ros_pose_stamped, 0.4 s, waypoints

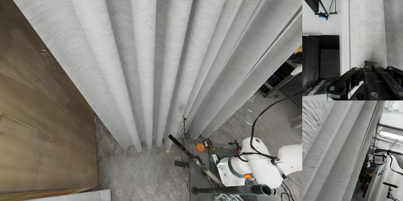R 738 -235 557, 75 51 -42, -56 83 0, 5. Camera -182 588 1143, 55 7 -83, 13 -99 0
pose: {position: {x: 0.7384, y: -0.2353, z: 0.5574}, orientation: {x: -0.244, y: 0.807, z: 0.158, w: 0.513}}
gripper: {position: 0.0047}

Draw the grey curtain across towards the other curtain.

pose: {position: {x: 0.7372, y: -0.2415, z: 0.5574}, orientation: {x: -0.242, y: 0.808, z: 0.152, w: 0.516}}
gripper: {position: 0.0570}
